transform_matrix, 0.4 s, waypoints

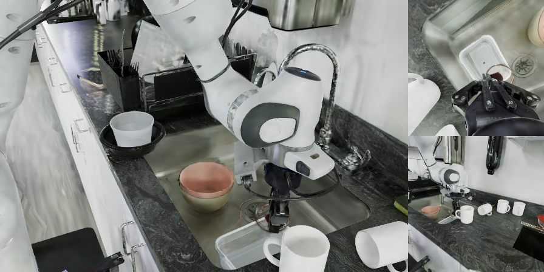R 517 5 127, -8 -1 -100, 51 86 -5, 8. Camera 86 -514 727, 39 77 -50, 89 -45 0
matrix: -0.853 0.515 -0.084 0.517 0.517 0.856 -0.012 0.005 0.066 -0.054 -0.996 0.127; gripper: 0.008

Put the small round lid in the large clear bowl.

matrix: -0.852 0.516 -0.086 0.518 0.519 0.855 -0.014 0.004 0.066 -0.056 -0.996 0.073; gripper: 0.000
